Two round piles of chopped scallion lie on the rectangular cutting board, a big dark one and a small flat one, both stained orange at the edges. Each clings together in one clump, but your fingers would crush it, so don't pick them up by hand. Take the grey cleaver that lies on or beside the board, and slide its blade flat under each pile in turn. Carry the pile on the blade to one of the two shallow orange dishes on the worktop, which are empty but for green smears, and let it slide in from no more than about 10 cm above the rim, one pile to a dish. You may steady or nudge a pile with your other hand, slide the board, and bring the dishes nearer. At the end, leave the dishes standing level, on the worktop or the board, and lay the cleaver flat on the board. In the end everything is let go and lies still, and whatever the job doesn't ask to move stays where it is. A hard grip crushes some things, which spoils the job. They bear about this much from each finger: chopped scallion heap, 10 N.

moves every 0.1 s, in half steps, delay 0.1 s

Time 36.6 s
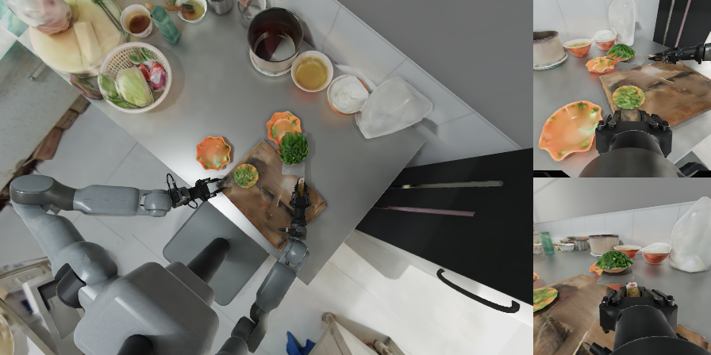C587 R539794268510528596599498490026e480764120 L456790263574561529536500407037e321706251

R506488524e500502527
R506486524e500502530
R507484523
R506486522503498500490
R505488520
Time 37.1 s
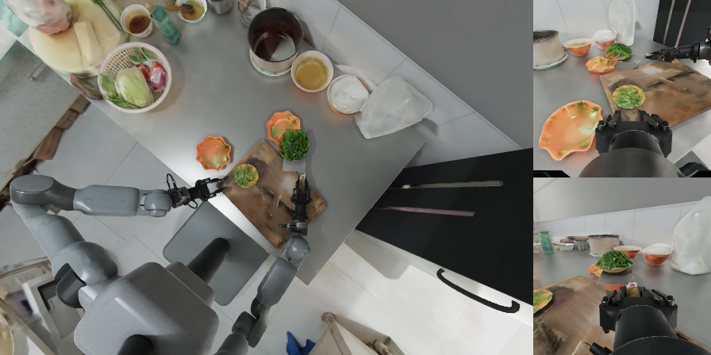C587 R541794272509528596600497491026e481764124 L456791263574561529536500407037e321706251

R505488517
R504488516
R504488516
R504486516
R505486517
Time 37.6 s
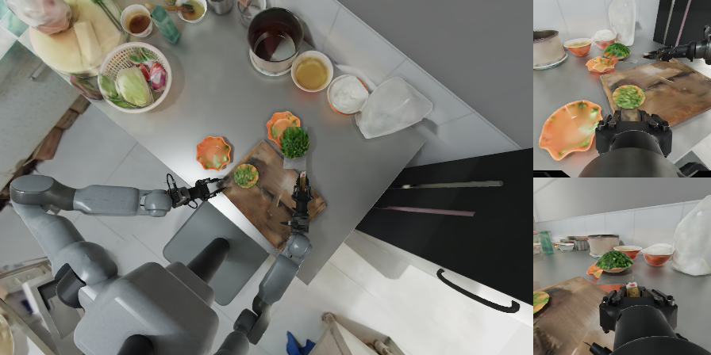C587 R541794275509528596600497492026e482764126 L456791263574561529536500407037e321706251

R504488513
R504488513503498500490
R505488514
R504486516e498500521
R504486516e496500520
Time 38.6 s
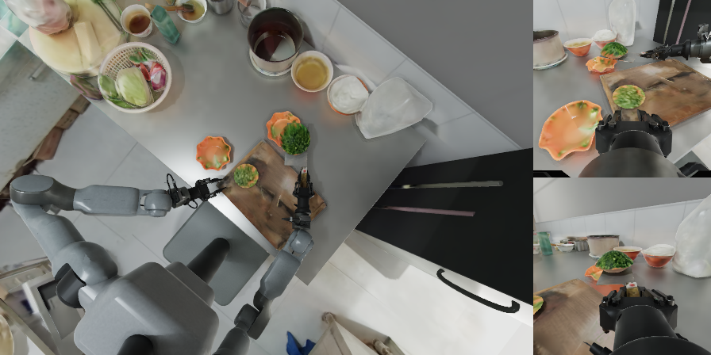C587 R542794279508528596600497492026e483764131 L456791263574561529536500407037e321706251

R501488507
R501488507
R501490504
R500494503
R499496501
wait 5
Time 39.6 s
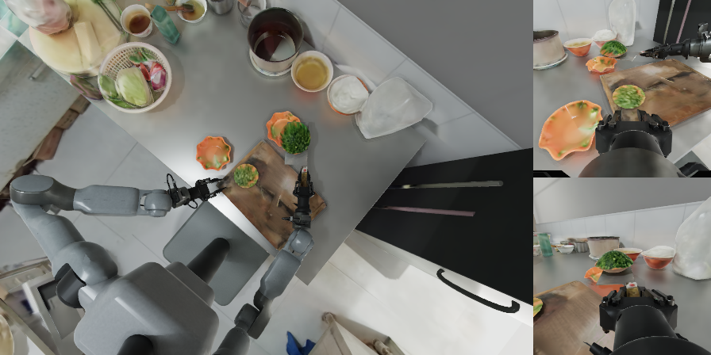C587 R542792279508527596600497492026e483764132 L456791263574561529536500407037e321706251

hold
R500500508500498497490
R501500516500498494490
R502504523499500490490
R503506527499500490490
R500504530499498490490
R503502521499500493490
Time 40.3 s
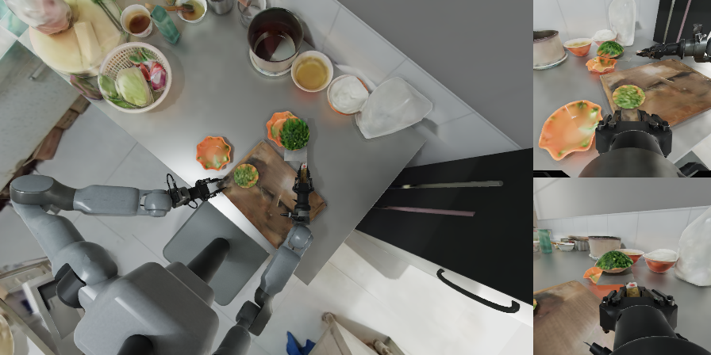C587 R542792285508526596599490494026e484764135 L456791263574561529536500407037e321706251

R505502520500502492490e493500525
R504504526501500489490e492498529
R501504531500500492490
R503500521500500494490
R501496516499500487490
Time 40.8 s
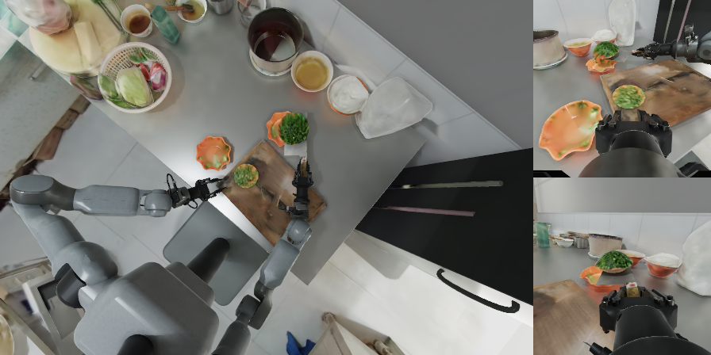C587 R542792291510524597598483495026e484763140 L456791263574561529536500407037e321706251

R501496516498502480490
R497490511498500480490
R494486505500500479490
R497482500500500476490e482504498
R496490496498500477490e477504499
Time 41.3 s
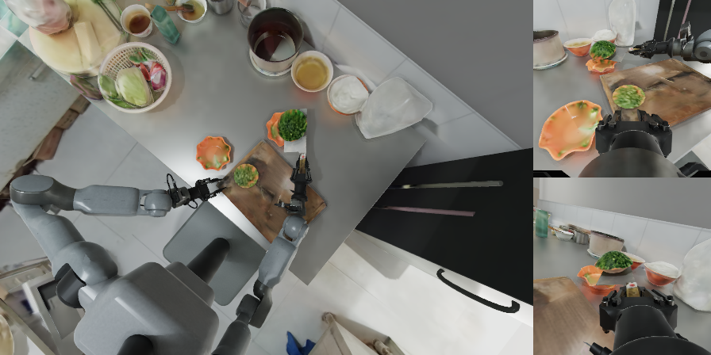C587 R541789293514523596593464495026e484763141 L456791263574561529536500407037e321706251

R494490497499502482490
R496486498499502482490
R496492498499502484490
R500496497499500487490
R506502495497500494490
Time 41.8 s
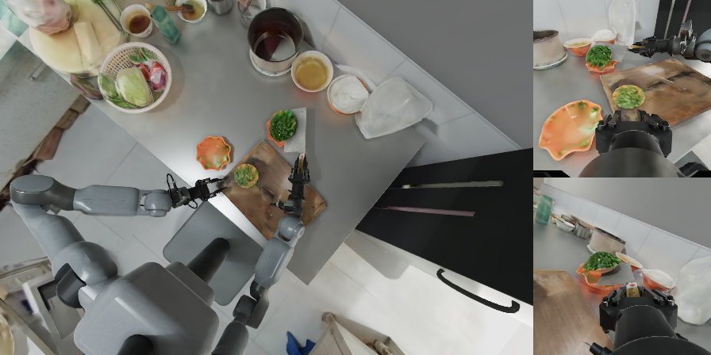C587 R540786294517521596587452495026e481764140 L456791263574561529536500407037e321706251

R512504495e487502506
R523504495e491500511
R530502497
R534504496499502501490
R537502496
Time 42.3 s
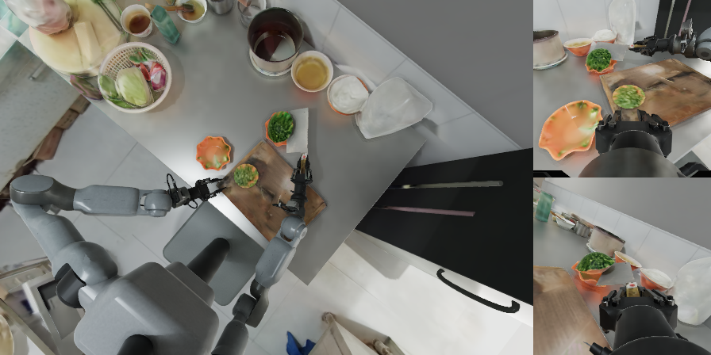C587 R543786293517521596587451496026e482764141 L456791263574561529536500407037e321706251

R540502496500502503490
R530502497
R529504496
R531504496
R538504495499502501490
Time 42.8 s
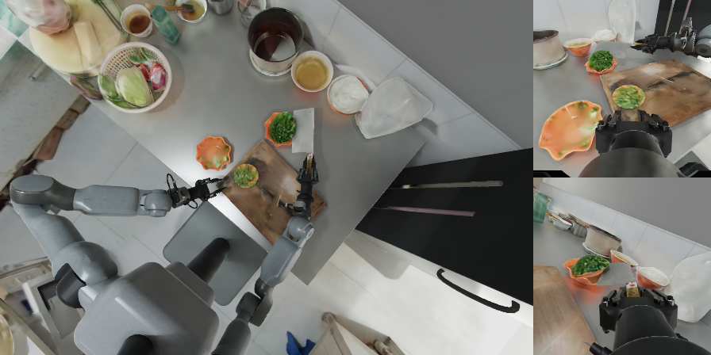C587 R550786293517521596588453495026e485763143 L456791263574561529536500407037e321706251

R533504494
R530502491498502504490
R530500489500502508490
R539498489500502508490
R530502491
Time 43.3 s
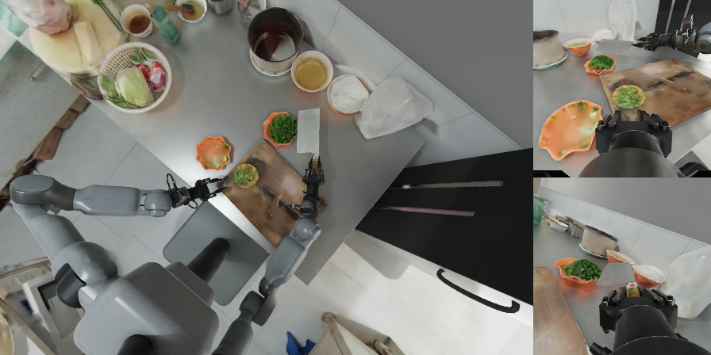C587 R556784292515522596590458495026e488762144 L456791263574561529536500407037e321706251

R525500483498502507490
R520500474498500513490
R524494470498500513490
R523498471498502510490
R516502470498502507490
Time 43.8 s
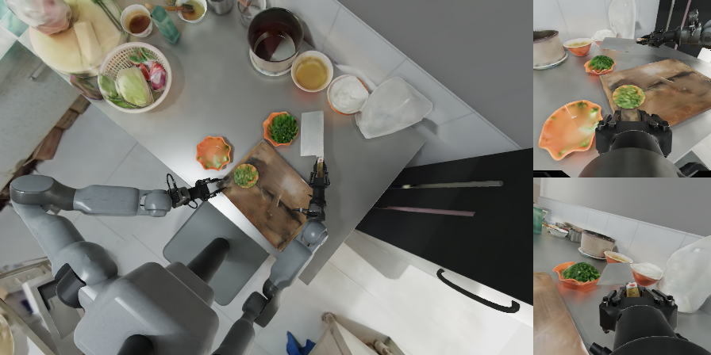C587 R560782288513523597594466496026e491761143 L456791263574561529536500407037e321706251

R509508465497500506490
R507510464498498504490
R510510464498498504490
R509510462e513500467
R509508462496498504490e513500464
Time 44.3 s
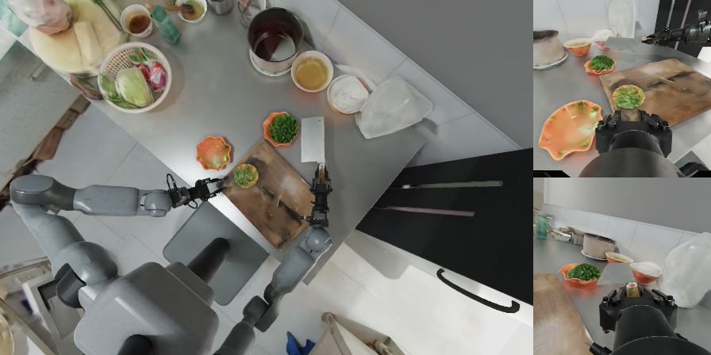C587 R560781281509523597595470498026e491762138 L456791263574561529536500407037e321706251

R507512472
R507510472
R504510469499500501490
R505514463497498503490
R506512462496498501490
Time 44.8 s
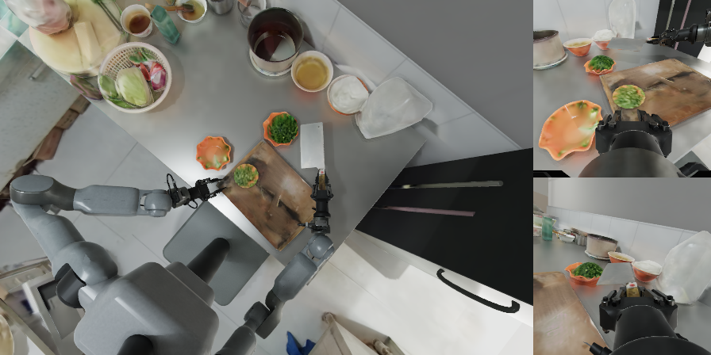C587 R559782274506524597596472501026e493762132 L456791263574561529536500407037e321706251

R506510462496498501490
R505510463
R505512463497498503490
R504512472
R501514475499498501490
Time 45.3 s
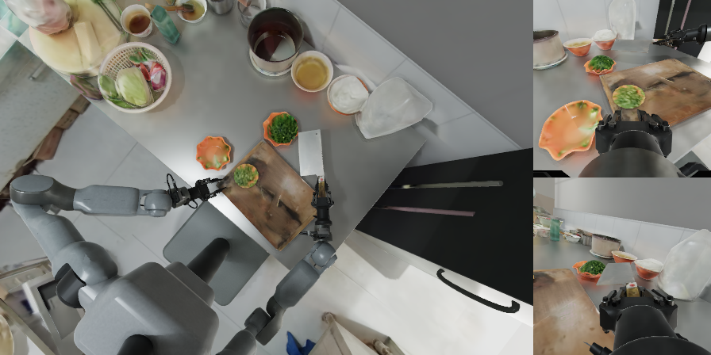C587 R559783267503525597596473505026e493762127 L456791263574561529536500407037e321706251

R493512471497496503490
R490516468496494504490
R493516469497494503490
R493516469497494503490
R492516467497496503490
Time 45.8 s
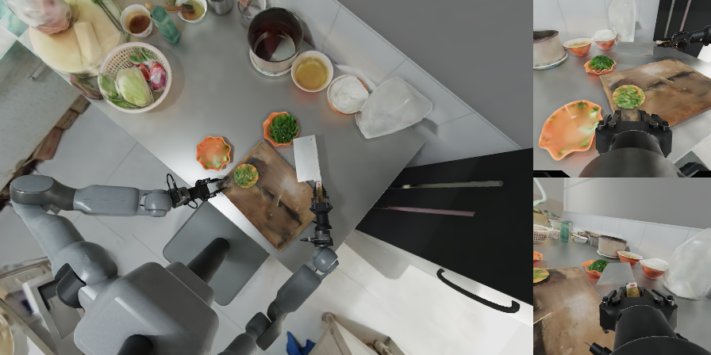C587 R555784262496526596596475511026e493761123 L456791263574561529536500407037e321706251

R487516474497494503490
R481518479496492504490
R481520482497492506490
R480520483498492504490
R480522483496494504490
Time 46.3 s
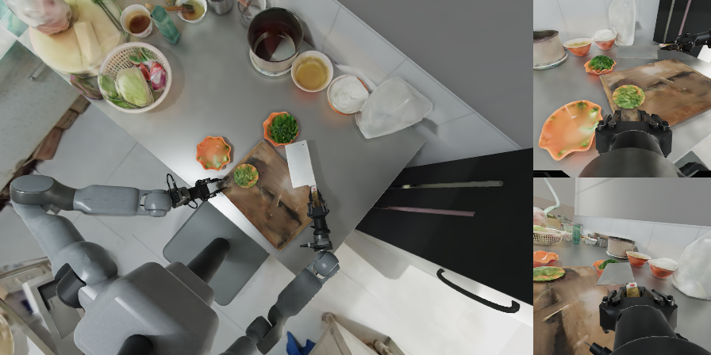C587 R550786258487526596596478519026e494761120 L456791263574561529536500407037e321706251

R480522483496494504490
R480518483497492506490
R481520485497492506490
R481522485497494503490
R479522486497494503490
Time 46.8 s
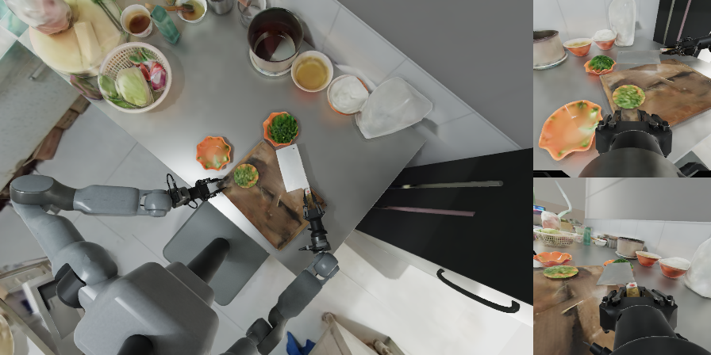C587 R543788255480526594595480526026e494761118 L456791263574561529536500407037e321706251

R477524486497492506490
R478522485497492506490
R482522486497494506490e493502504
R486518488497496503490e491504505
R490520492497498503490
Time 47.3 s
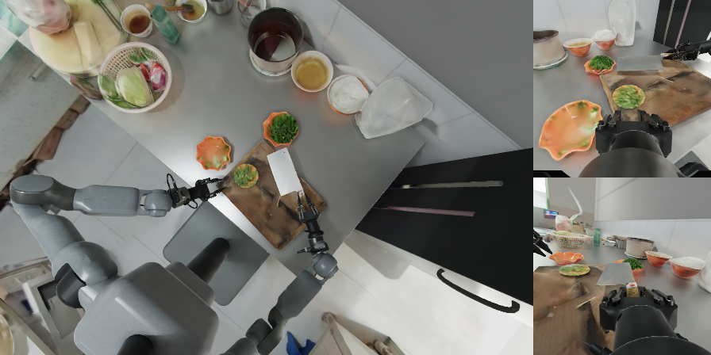C587 R537791253472526592593483533026e494761118 L456791263574561529536500407037e321706251

R490522492
R490526492497498503490
R489526491
R492522491497498503490
R493520493
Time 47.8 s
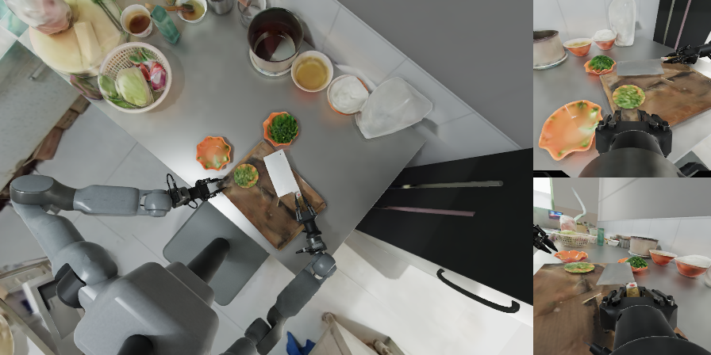C587 R535794252470526592592484535026e493761118 L456791263574561529536500407037e321706251

R493520493
R495518494498500504490
R497518494
R497516494
R497514497
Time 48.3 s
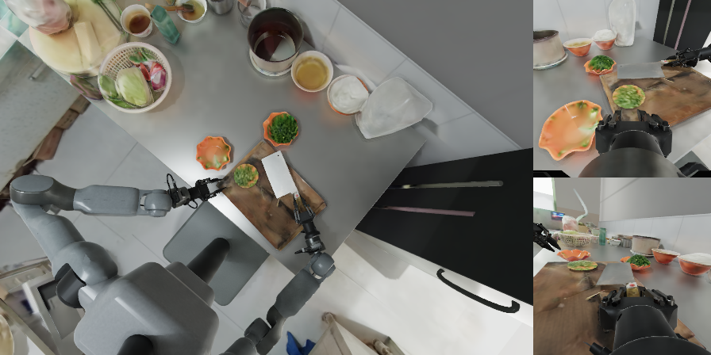C587 R533797251468526591592485536026e492761118 L456791263574561529536500407037e321706251

R496516496
R496518493
R496520493
R497520494
R497520494
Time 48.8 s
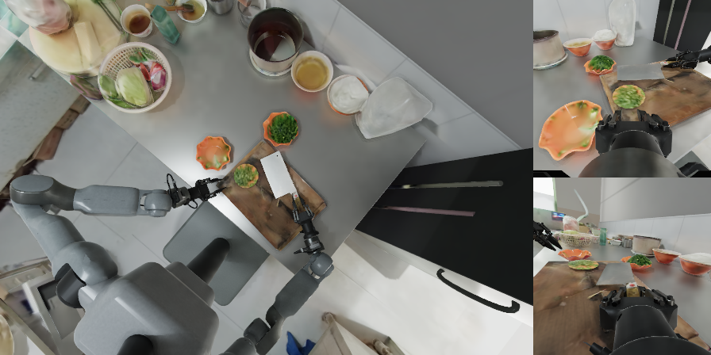C587 R532798251468526591592485536026e492761118 L456791263574561529536500407037e321706251

R497518494
R496518493 L499500501
R495518494
R497516494
R499514493
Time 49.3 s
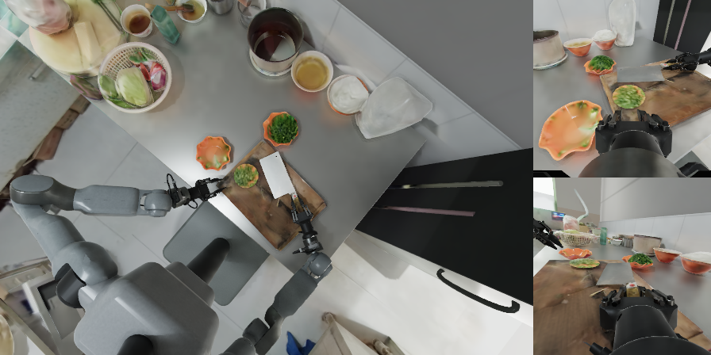C587 R531799251468525591592485536026e491762118 L456791263574561529536500407037e321706251

R500512494
R500512494
R500512494
R500512494
R500512494
R502510496
R502508496
R500508497
R500506497
R500506497
R500504497
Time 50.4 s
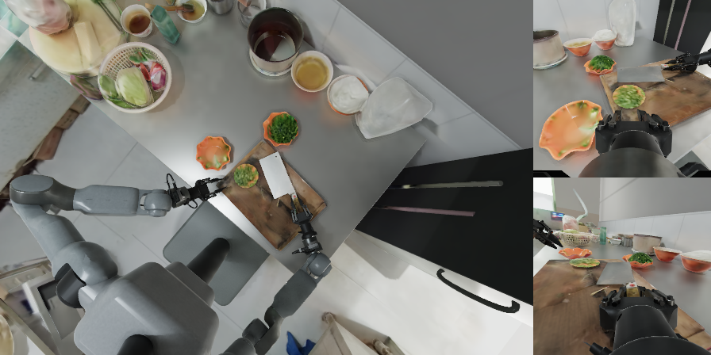C587 R531800250469526591592486536026e490762117 L456791264574561529536500407037e321706251

hold
hold
hold
R496498498 L504506502
R492498497 L508510503
R482498495 L513516505
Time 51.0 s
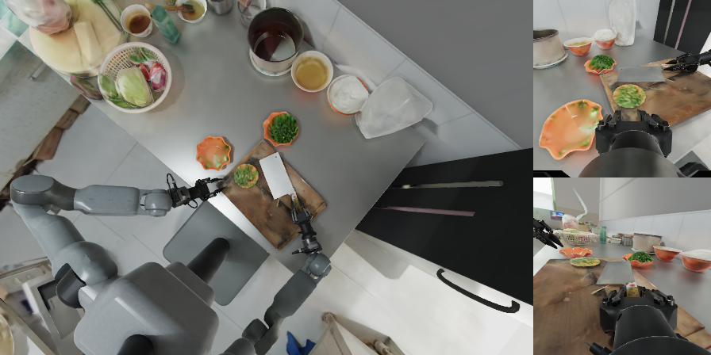C587 R530801250469526591592486536026e490762117 L457792264574561529536500407037e322708251

R475496493 L517520506
R475496493 L514520506
R473496495 L514520506
R472494493 L517522506
R469494493 L518524508
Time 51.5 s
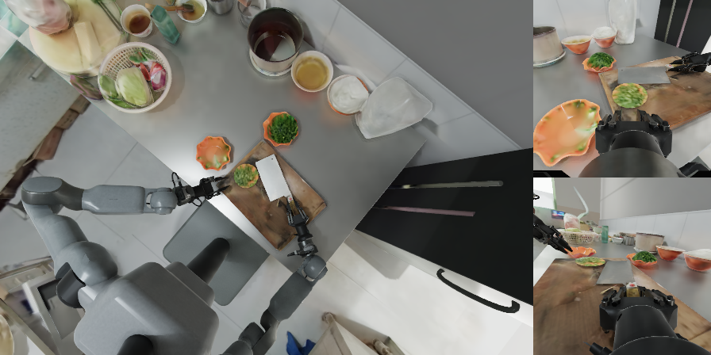C587 R525801247469527591592486536026e486762113 L460797265574561528536500407037e324714250

R479494498 L511514506
R480494499 L510514505
R475494496 L514516503
R469494493 L515520505
R469494493 L513514505
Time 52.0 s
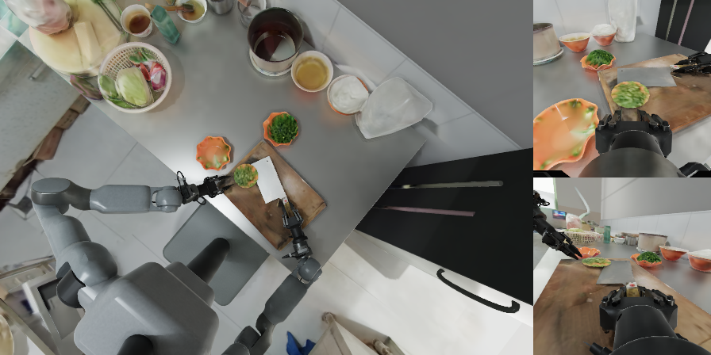C587 R519801245469527591592486536027e482762109 L463802267574561529536500407037e327719249

R469494493 L508510503
R468494494 L508508500
R466494493 L506504500
R466494493 L504500499
R466494493
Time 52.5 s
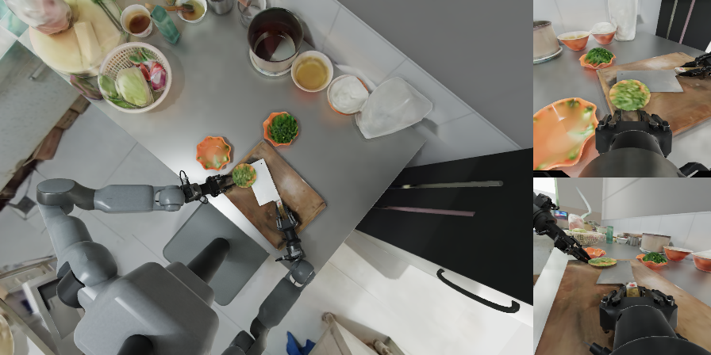C587 R513801242469527591592486536027e477762105 L464803267574561529536500407037e328721248

R468494494
R468494494
R468494494e488494478
R466494493e488494475
R466494490
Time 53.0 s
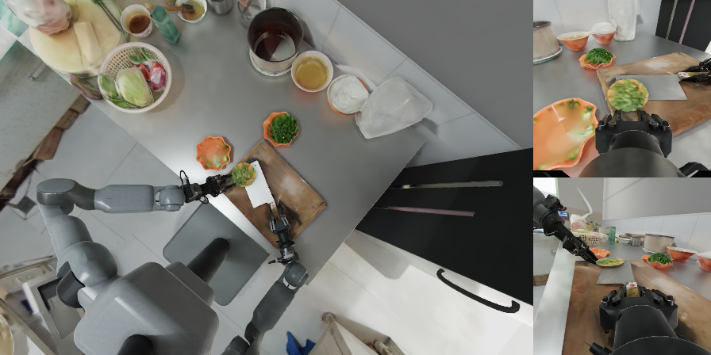C587 R506801240469527591592486535027e472761101 L464803267574561529536500407037e328721248

R472494493
R478494496
R482494498
R487494501 L496494498
R493494504 L490486498
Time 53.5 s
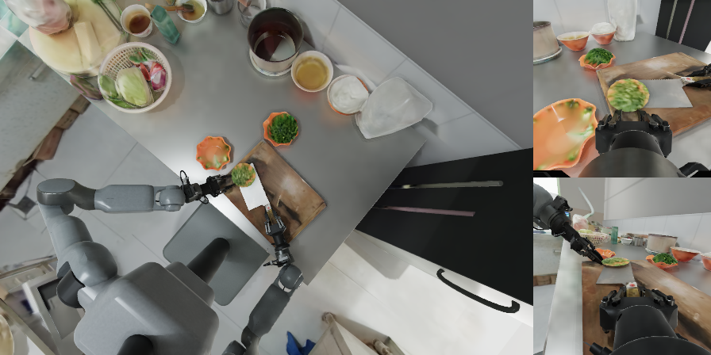C587 R502801238469527591592486536027e470760098 L464803267574561529536500407037e328720249

R496490504 L485480495
R496488504500500503490 L483476494
R498486504 L483476491
R498484504501500504490 L485478492
R498480504501500504490 L483478491
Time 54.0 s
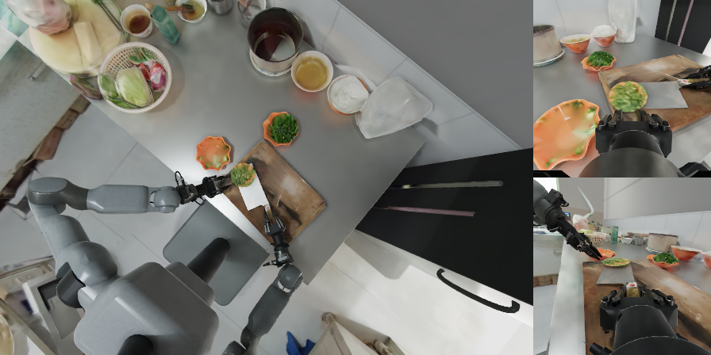C587 R501801238468528591593488536026e470760097 L461798266574561529536500407037e325715249

R500476506500500506490 L483476491e483476496
R501472507501500507490 L483476491e483474496
R502470509503500506490 L482478489
R505472509501500504490 L485482492
R502472514503498503490 L485484487
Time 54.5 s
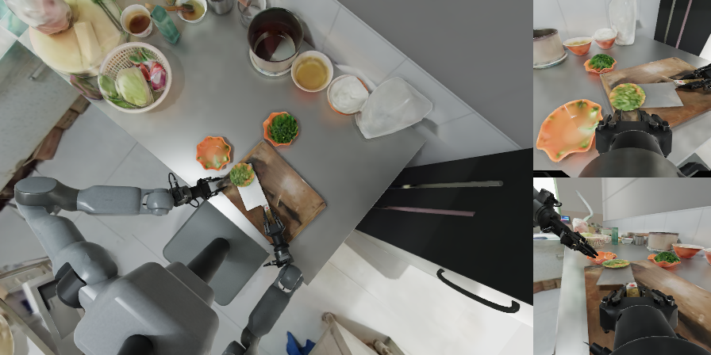C587 R500798238467529590593494536026e470760098 L456792264574561529536500407037e321708250

R501472518504496504490 L482484484
R499472523503496506490 L481486479
R499474523 L481486479
R499472523503498503490 L481486479
R498474518 L485490484
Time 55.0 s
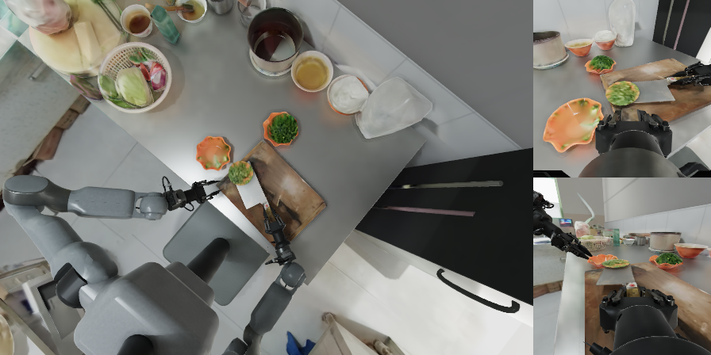C587 R500796241464529589592498538026e473761100 L453789261574561529536500407037e319702251

R496476525504496502490 L485492481
R491480532504494502490 L481494476
R493480536504494502490 L480494472
R493482536504494502490 L480494472
R493482536503494500490 L481494474
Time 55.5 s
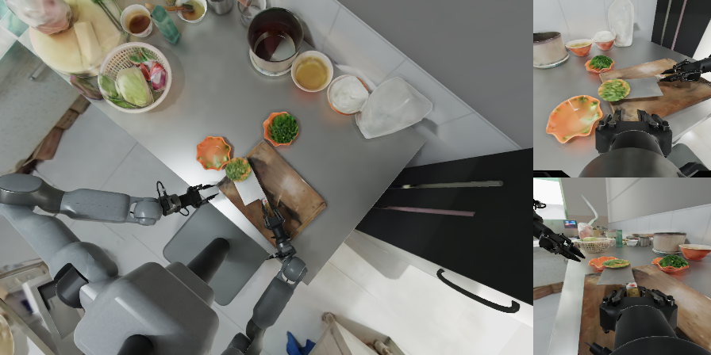C587 R498794247459528587590499543026e476762106 L448787256574561529536500407037e318695252

R491482535503494500490 L481494474
R491482535504494502490 L485496481
R491484538504494502490 L491498487
R491484538504494499490e502508544 L493498490
R491484538504494499490e501508545 L492498488
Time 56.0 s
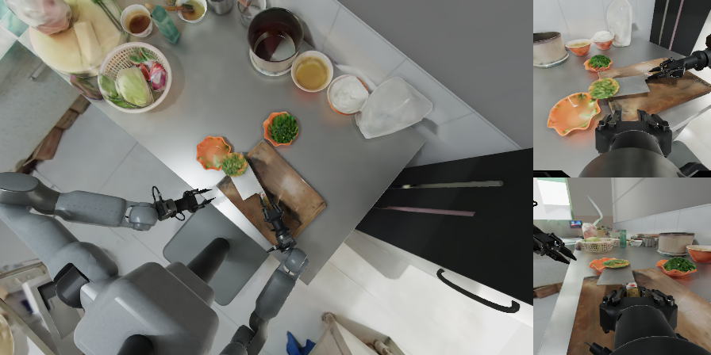C587 R495795254455529584588498548026e479763113 L445786252574561529536500407037e318692252

R491480538504494502490 L492498488
R493482536506494500490 L492498491
R494484532506494500490 L492498491
R495484524 L493498493
R496482522503496500490 L497500494
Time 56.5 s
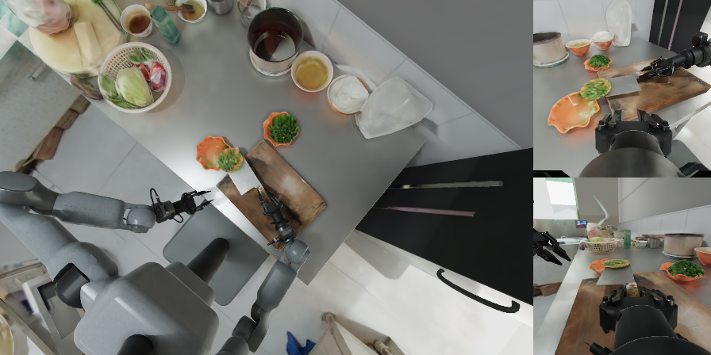C587 R493794260451528582586498552026e481764120 L444785250574561529536500407037e318690252

R495484524e497502530
R495484527504496499490e496504531
R495482527
R497482524
R496484520504498502490
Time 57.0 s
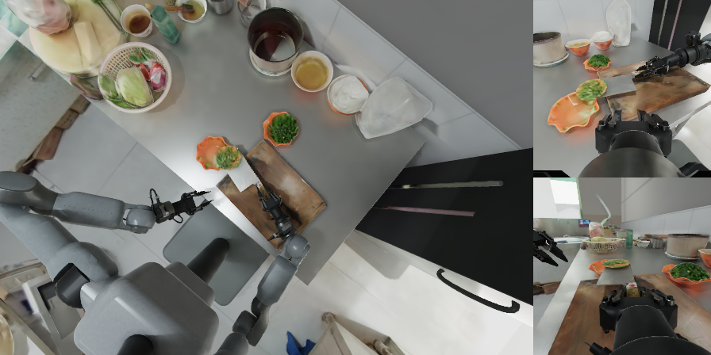C587 R492794264449529581584497554026e481764125 L444785250574561529536500407037e318690253

R496484520
R498484518503496500490
R498484518
R499484517
R496484517504498502490
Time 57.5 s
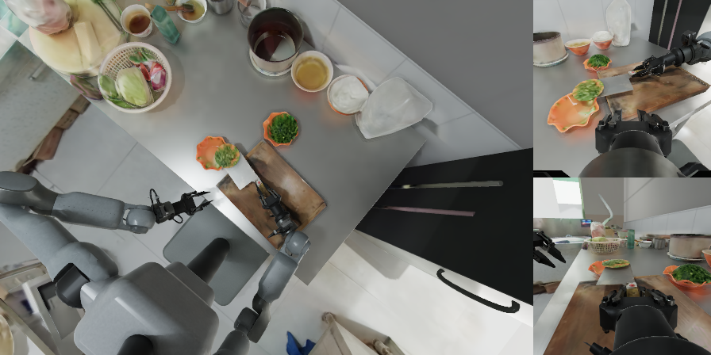C587 R491794266447529580583497556026e482764128 L443785250574561529536500407037e318690252

R497484514
R498484515
R498484515
R496482517504498499490
R498482518504496499490
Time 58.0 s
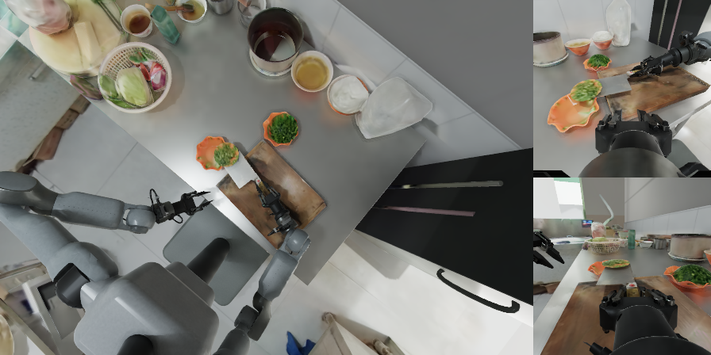C587 R490794268446529579582497557026e483764130 L443785250574561529536500407037e318690252

R498482518
R498484518
R498484513
R498484510
R500484508
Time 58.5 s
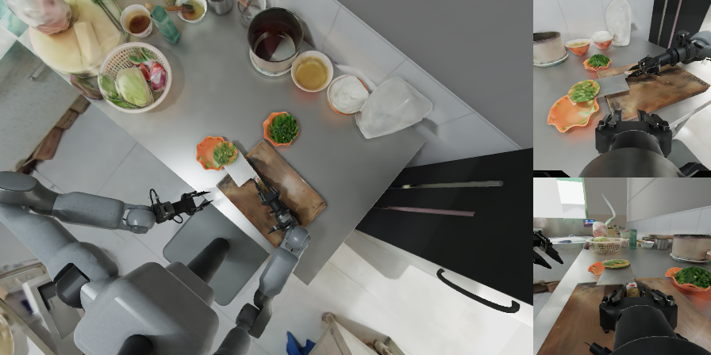C587 R490794270445529578581497558026e484764132 L443785250574561529536500407037e318690252

R500484508
R501484507
R501484507
R501486507
R501490504
R501494501
R501498501
